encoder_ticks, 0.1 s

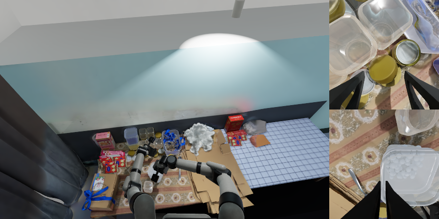R joints -52 8 -74 -89 -35 8 -81, 384 120 139, -2 0 -100, 43 90 -1, 7. L joints -26 19 -15 -66 5 45 -38, 597 203 58, 41 -37 -84, -51 -85 13, 66. Camera -80 65 1283, 68 3 -73, 1 -100 -3
1451,2139,1203,1034,1645,2139,1128,7,1749,2265,1881,1294,2109,2558,1620,66

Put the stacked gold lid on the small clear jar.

1453,2138,1204,1038,1644,2140,1131,0,1748,2267,1884,1293,2112,2552,1614,68
